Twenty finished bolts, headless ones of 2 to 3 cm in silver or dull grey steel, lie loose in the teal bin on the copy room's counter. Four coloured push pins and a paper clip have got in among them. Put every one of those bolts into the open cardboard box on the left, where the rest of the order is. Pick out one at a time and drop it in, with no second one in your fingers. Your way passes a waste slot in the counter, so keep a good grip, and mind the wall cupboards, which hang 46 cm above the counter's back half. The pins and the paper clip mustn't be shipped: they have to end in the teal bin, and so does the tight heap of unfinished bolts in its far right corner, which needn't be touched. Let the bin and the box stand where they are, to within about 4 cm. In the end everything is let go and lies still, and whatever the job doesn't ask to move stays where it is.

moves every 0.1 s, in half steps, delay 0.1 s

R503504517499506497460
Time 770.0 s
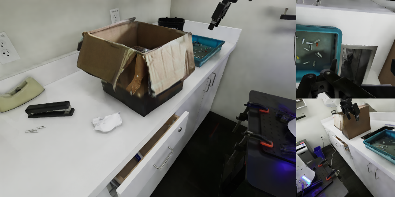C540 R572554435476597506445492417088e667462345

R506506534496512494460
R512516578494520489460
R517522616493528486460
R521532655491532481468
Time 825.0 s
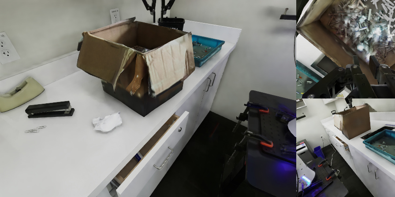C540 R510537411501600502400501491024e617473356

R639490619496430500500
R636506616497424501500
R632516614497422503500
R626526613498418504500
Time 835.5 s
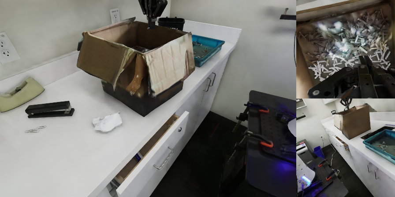C540 R502541398500600500559500420005e615475358

R509492509500506500520
R519484520500512500511
R544472549500518500500
R567462575500522500500
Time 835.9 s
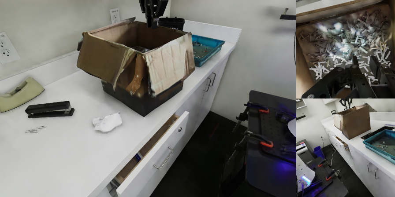C540 R503540399500600500557500418026e616475358

R595460604500526500500
R614464621499530502500
R625482626499532502500
R630502624497534501500
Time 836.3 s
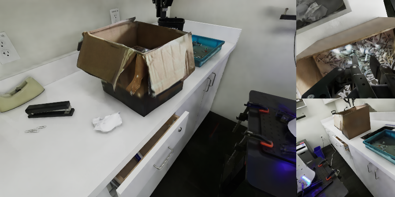C540 R514535416501600501546501411026e620473361

R628522619497534503500
R623536614497536503500
R615550613497538505500
R607558611497538507500
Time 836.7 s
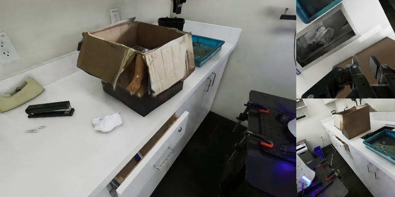C540 R532536438503600501529500404026e626471364

R602570609497540507500
R596576606496540509500
R589586607498540510500
R583596611498540510500
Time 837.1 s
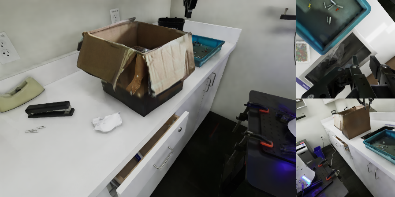C540 R549545457504600501510500400026e628471369

R578606609498538508500
R573612609498538508500
R568620606498536508500
R562626604501536507500
